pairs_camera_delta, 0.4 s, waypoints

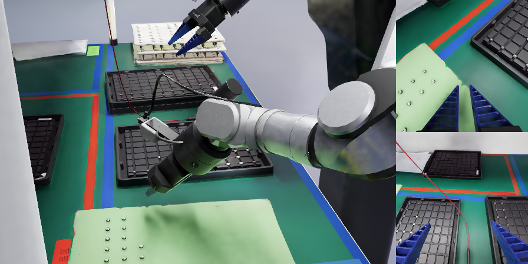R -61 -229 1342, -78 62 5, -27 -41 87, 103. L -96 122 1046, -58 46 67, 58 -36 74, 20. Camera 616, 0 -90 -44

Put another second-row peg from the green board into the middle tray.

R: position x=+0 y=+0 z=+0 | L: position x=-5 y=+62 z=-91 rotation rx=+0.1 ry=-9.6 rz=-4.6 grip=+1
